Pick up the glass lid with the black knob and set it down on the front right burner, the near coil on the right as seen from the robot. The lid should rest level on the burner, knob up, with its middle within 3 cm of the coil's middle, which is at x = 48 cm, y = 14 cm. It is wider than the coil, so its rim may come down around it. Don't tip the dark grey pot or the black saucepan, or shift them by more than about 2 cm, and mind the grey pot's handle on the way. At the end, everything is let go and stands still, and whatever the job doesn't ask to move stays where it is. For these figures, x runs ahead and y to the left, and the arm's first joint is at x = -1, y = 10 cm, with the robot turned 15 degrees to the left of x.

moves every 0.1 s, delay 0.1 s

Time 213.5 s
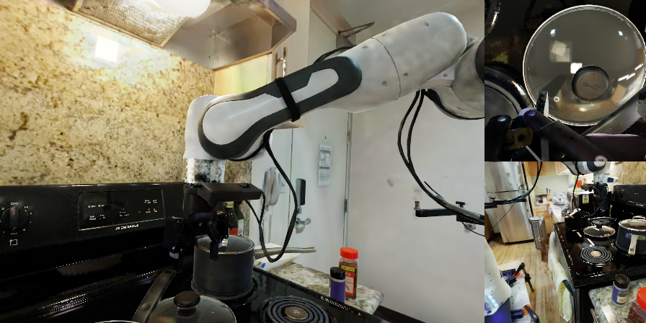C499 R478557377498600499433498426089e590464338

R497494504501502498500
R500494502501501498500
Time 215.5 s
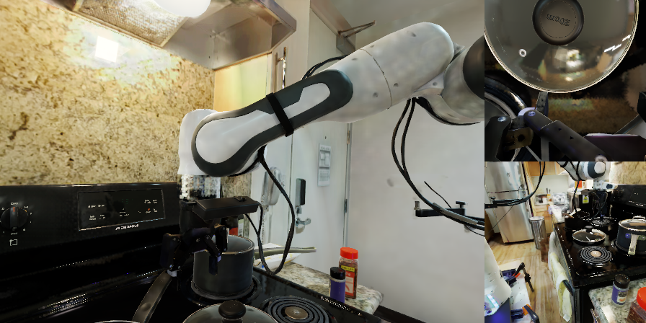C499 R479565375502600499433500426089e588466339

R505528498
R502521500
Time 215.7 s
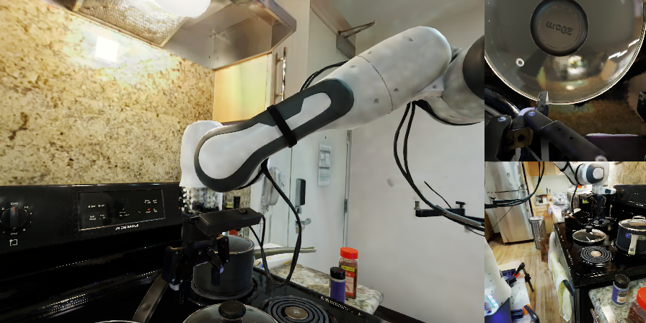C499 R481571374502600498433500426089e588466339

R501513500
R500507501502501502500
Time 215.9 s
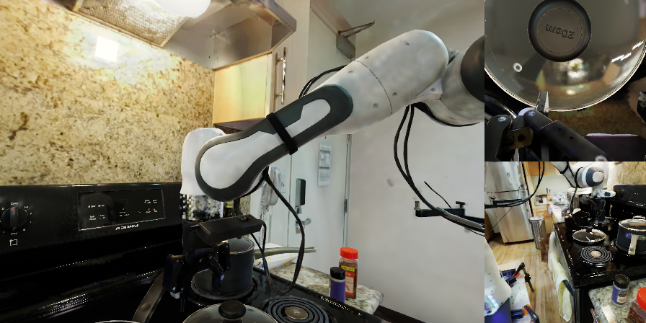C499 R481573374502600498433500426089e587466339

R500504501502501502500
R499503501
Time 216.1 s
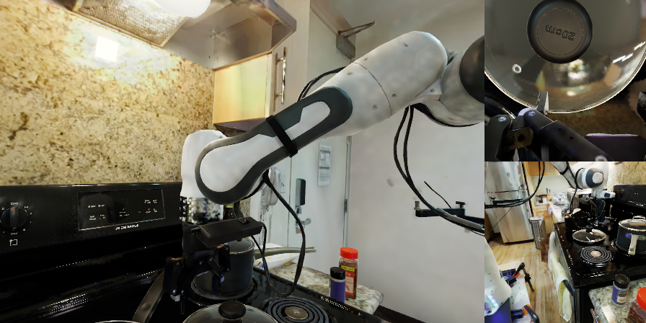C499 R481574374502600499433501426089e587467339

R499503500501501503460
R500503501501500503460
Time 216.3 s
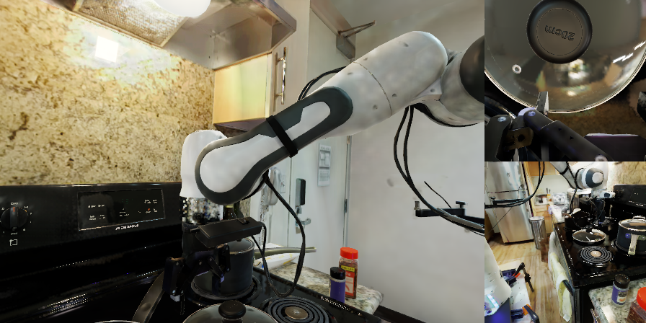C499 R481574374502600499432501426087e587467339

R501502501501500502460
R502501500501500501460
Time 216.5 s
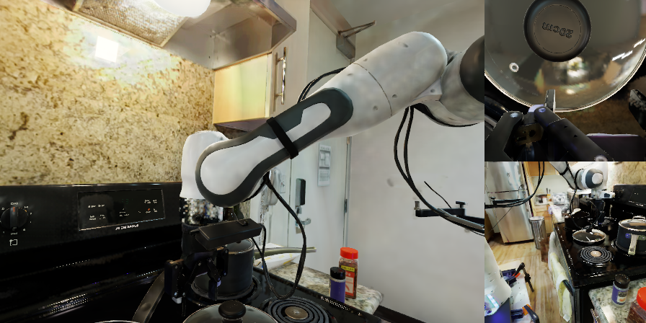C499 R480575374501600499432500426071e587467339

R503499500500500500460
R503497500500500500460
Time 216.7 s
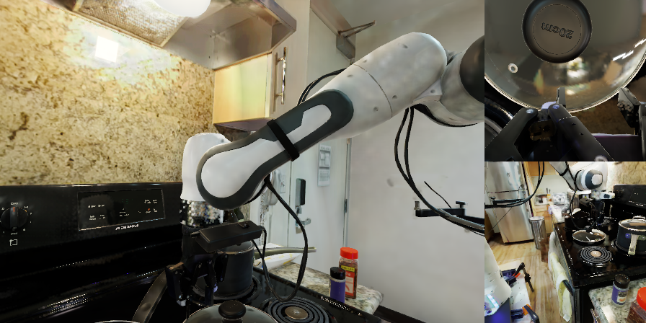C499 R480576374500600500432500426052e587466339

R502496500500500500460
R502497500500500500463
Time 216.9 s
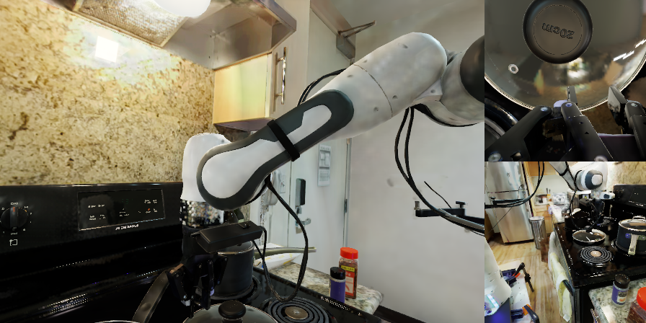C499 R481576374500600500432500426033e587466339

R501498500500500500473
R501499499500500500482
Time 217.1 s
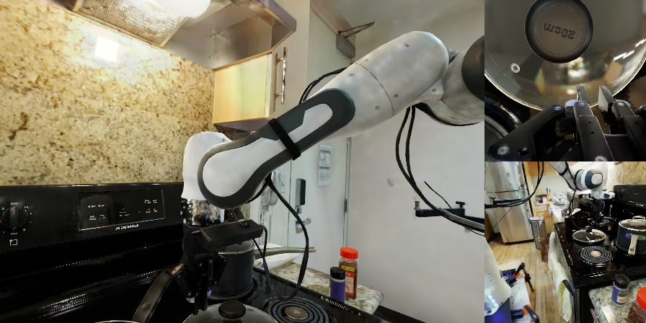C499 R481575374500600500432500427013e587466339

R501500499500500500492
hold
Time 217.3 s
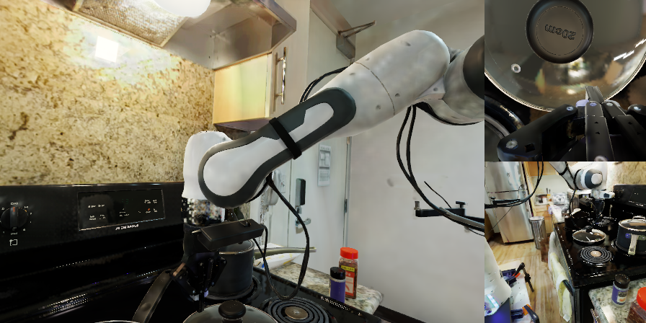C499 R481575374500600500432500426000e588466339

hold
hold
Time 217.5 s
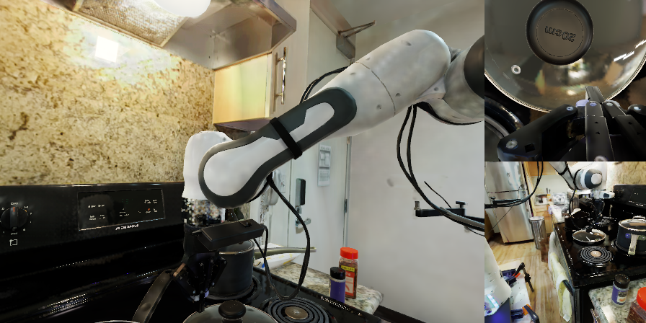C499 R481575374500600500432500426000e588466338

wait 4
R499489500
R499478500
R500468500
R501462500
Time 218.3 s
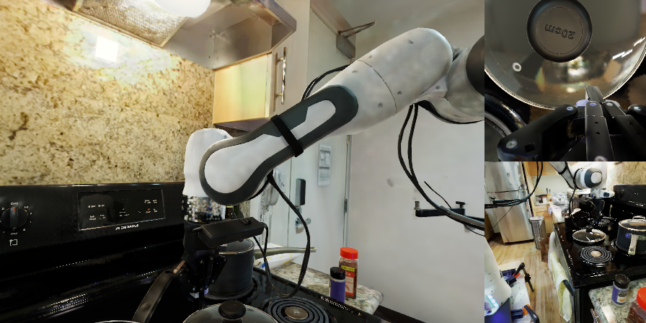C499 R481572374499600501432500426000e589465338

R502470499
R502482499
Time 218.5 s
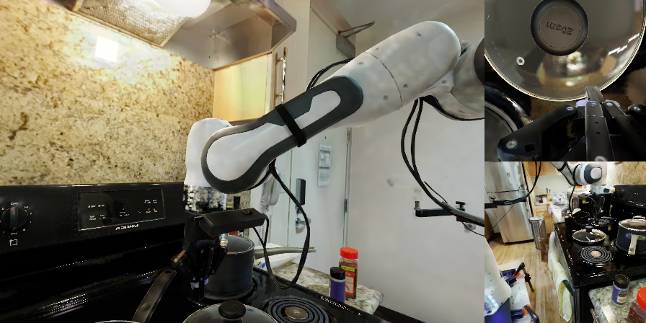C499 R481567374498600501432499426000e591464337

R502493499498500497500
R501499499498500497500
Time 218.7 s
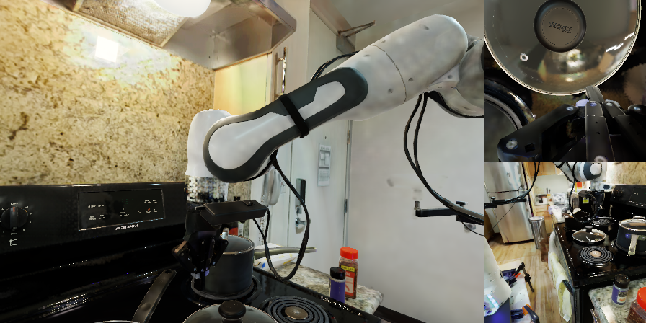C499 R481564374498600501432499426000e592463337

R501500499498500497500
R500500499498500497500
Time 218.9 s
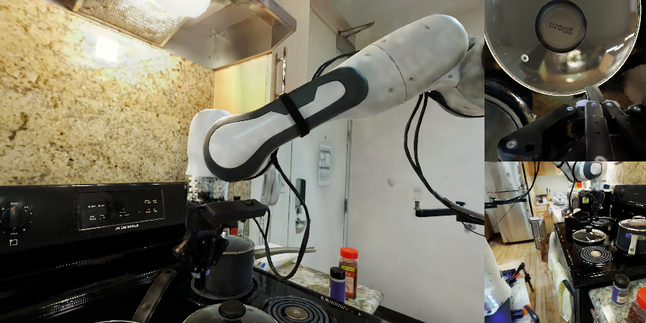C499 R481564374498600501432500427000e592463337

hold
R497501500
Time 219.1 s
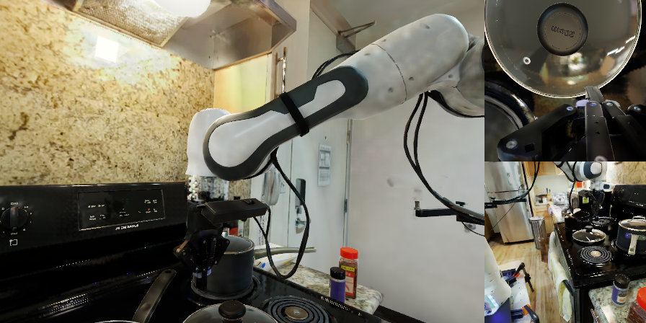C499 R482564374500600501432500427000e592463337

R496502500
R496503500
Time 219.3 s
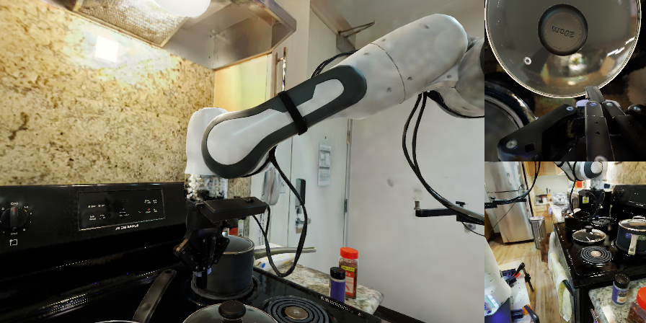C499 R482563374500600500432501427000e591463337

R497502500
hold
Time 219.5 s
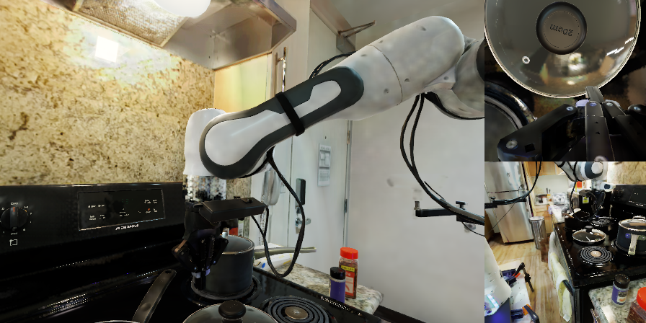C499 R481564374501600500432500427000e591464337

hold
hold
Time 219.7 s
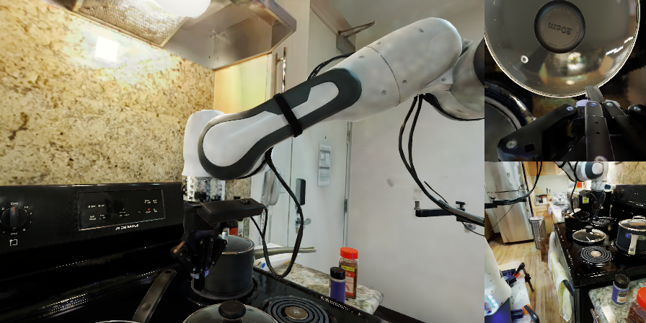C499 R481564374501600500432500427000e590464338

R502499499
R502499499
R502499499
R513499496500500500540
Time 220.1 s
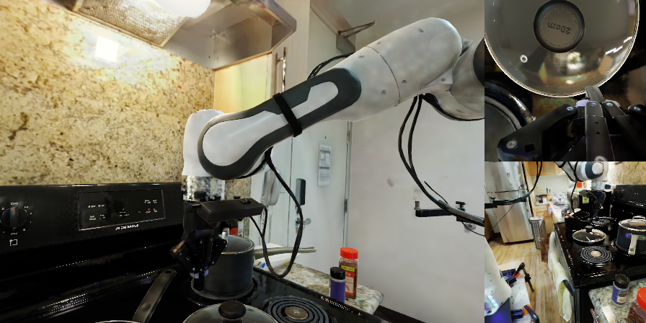C499 R480564374501600500432500427000e590464338

R523499493500500500540
R538499489500500500540
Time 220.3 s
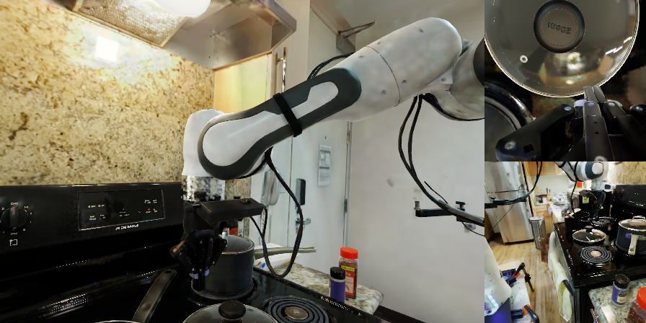C499 R481564374501600499432500427008e590464338

R550498486501500501540
R551497486501499502540
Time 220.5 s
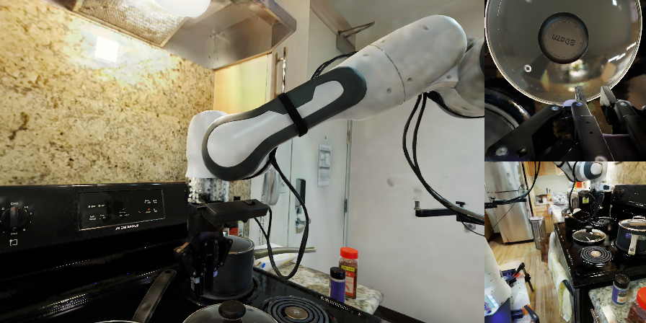C499 R485565373502600499432501427026e593462337

R549496487501499503540
R536497491501499503540
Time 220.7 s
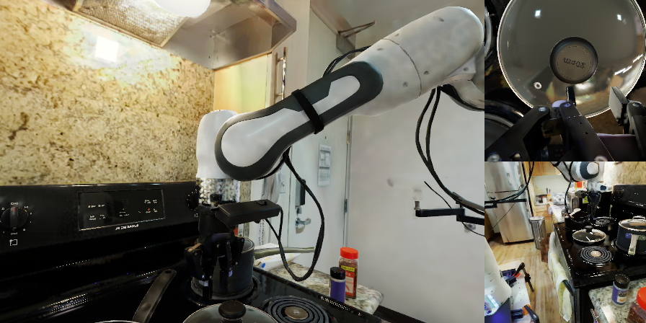C499 R491564371503600499432501427044e597459335

R523498495501499504540
R513500499501499504531
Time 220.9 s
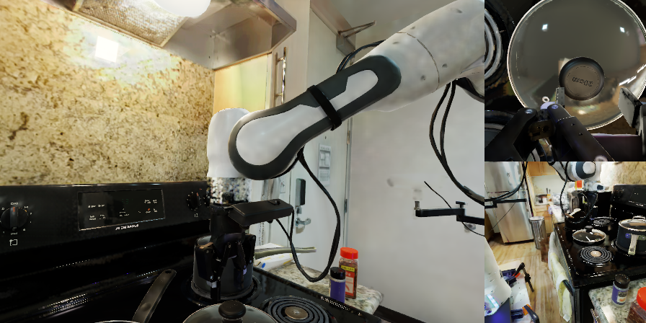C499 R496564369504600499432501427062e601457333

R507501501501499504522
R504501502501499503513
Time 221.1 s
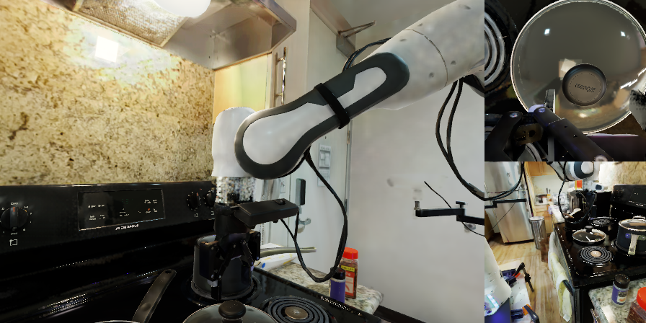C499 R498564368503600499432501427080e603456333

R503501502501499503500
R503500502
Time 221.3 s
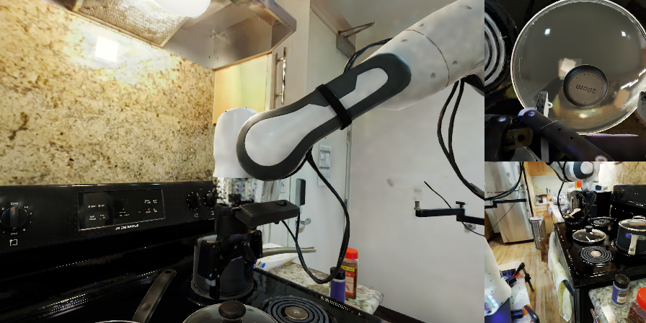C499 R498564369502600499432501427089e604456333

R502499501
R502498500
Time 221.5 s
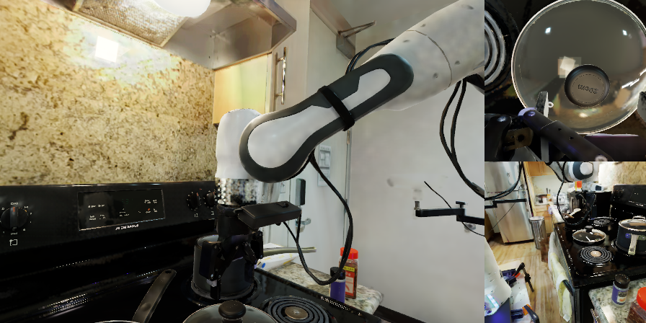C499 R498564369501600499432500427089e604456332

hold
hold
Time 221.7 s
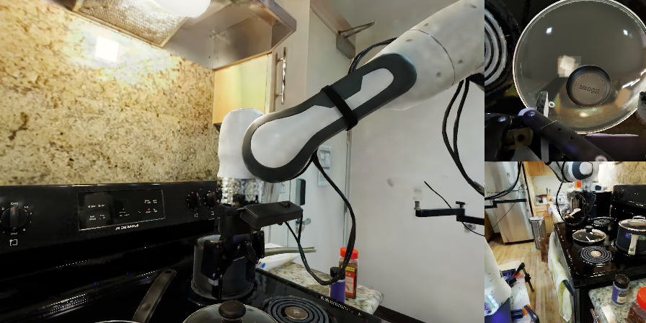C499 R499564369500600500432500426089e605455332

hold
R498501500
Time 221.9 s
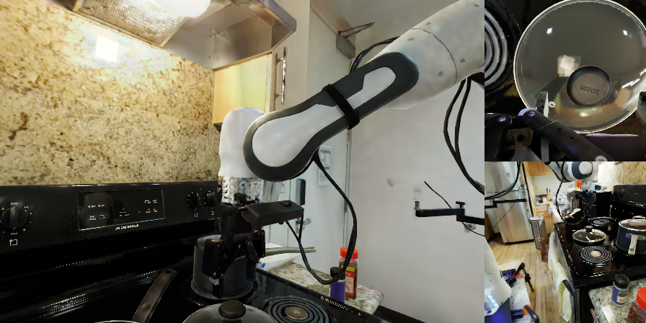C499 R499563369500600500432500426089e605455332

R498501500
R498501500
R498501500
R497513500
R496525500
R496532500
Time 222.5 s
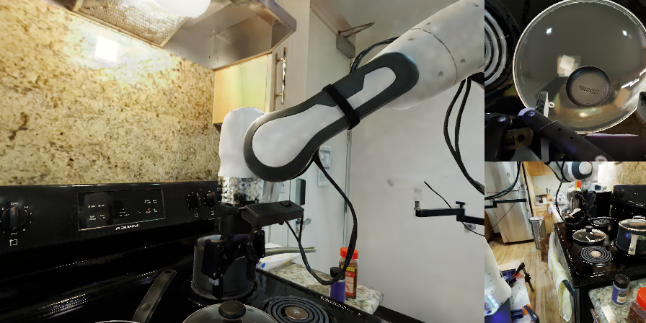C499 R499564369500600500432500426089e605455332

R496535501
R497529501
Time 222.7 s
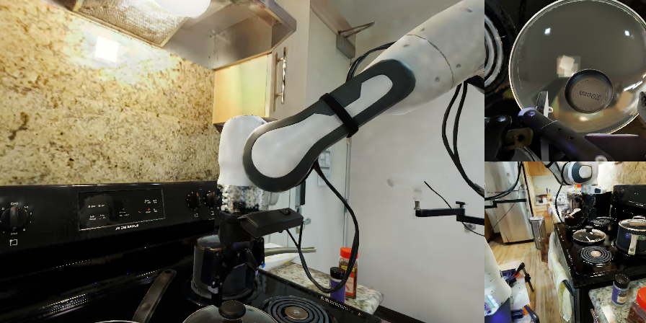C499 R499568369500600500432500426089e604456333

R497522501
R497513501
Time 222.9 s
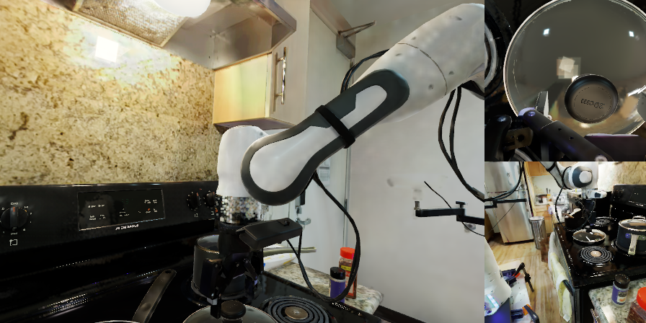C499 R499573369500600499432500426089e602457333

R498507501
R498503501
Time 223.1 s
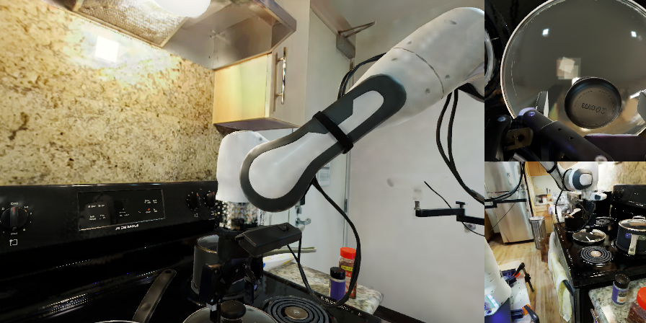C499 R498575369500600499432500426089e601457334

R498502501
R498502501501501500460
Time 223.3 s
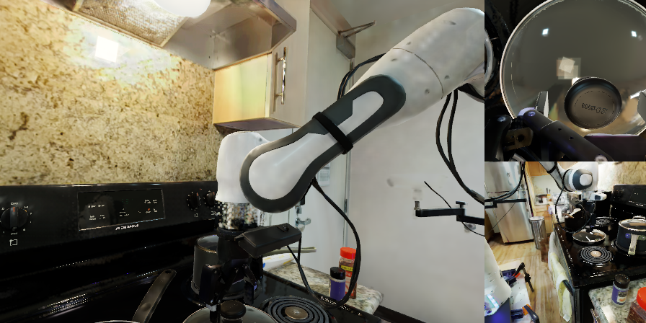C499 R498575369500600499432500426089e601457334

R498502501501501500460
R499502501501501500460
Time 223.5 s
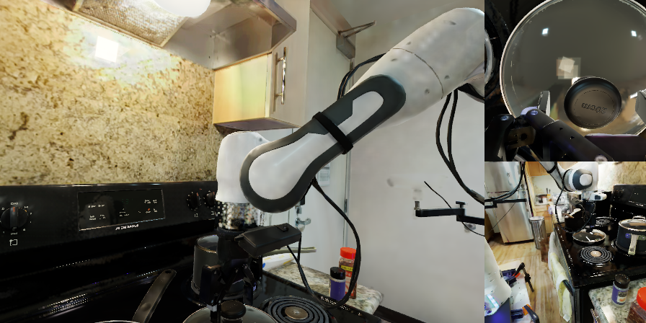C499 R498575369500600499432500426081e601457334

R499502501500501500460
R499502501500501500460
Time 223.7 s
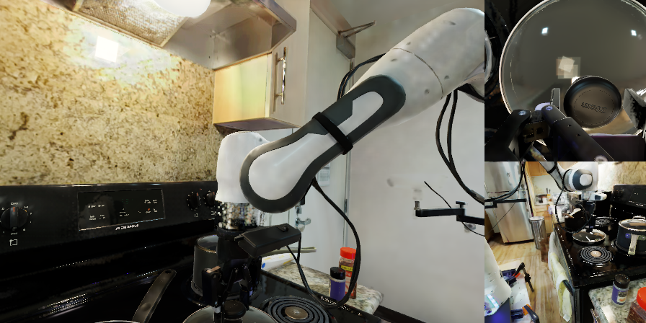C499 R498575369500600499432500426061e601458334

R499502501500501500460
R500502501500501500460
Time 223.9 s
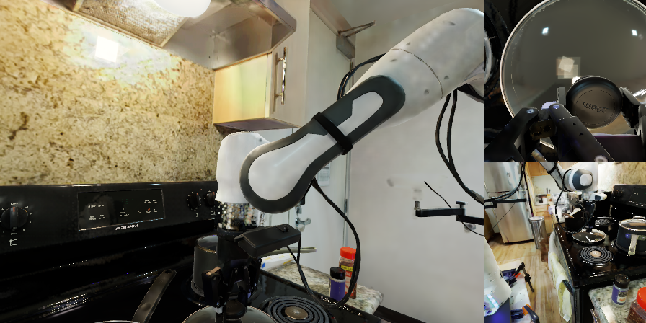C499 R498575369500600499432500426056e601458334

R500502501500501500460
hold
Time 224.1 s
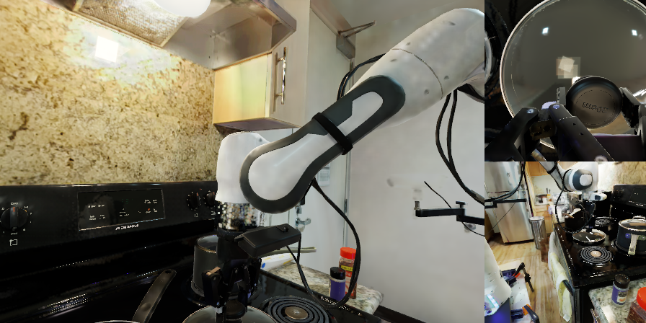C499 R498575369500600499432500426056e601458334

hold
hold
hold
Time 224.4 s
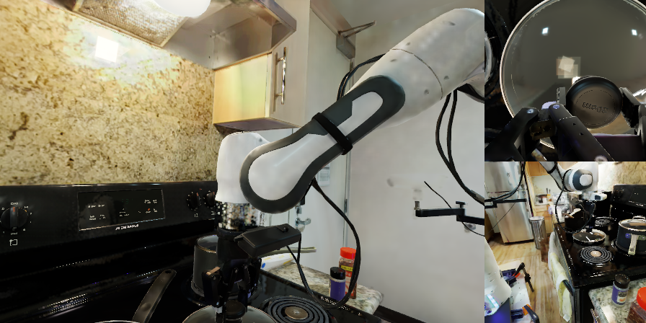C499 R498575369500600499432499427056e601458334

R500491500
R500480500
R500469500
R500458500
R500459499
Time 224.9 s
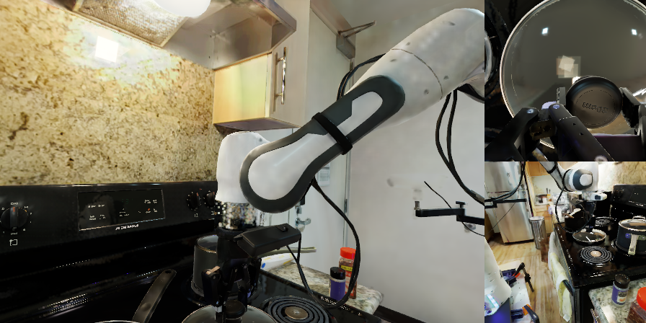C499 R498574369500600500432499427056e601457334

R502462498
R504469498
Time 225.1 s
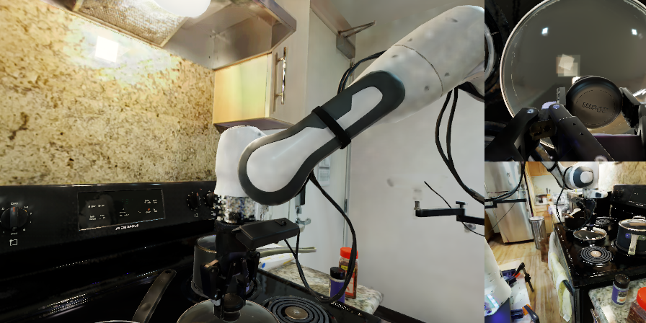C499 R497571370499600500432499427056e601457334

R505475497
R505478497
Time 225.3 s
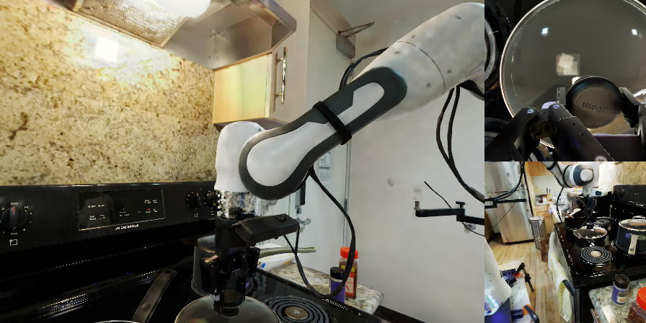C499 R497570370499600500432499427056e602457333

R505478497
R504480497
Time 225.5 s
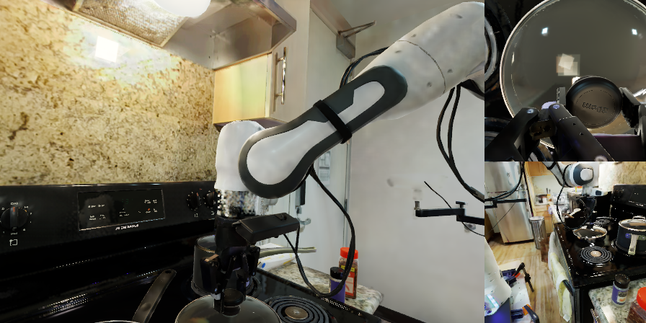C499 R497569370499600500432499427056e602457333

R504484497
R502492498
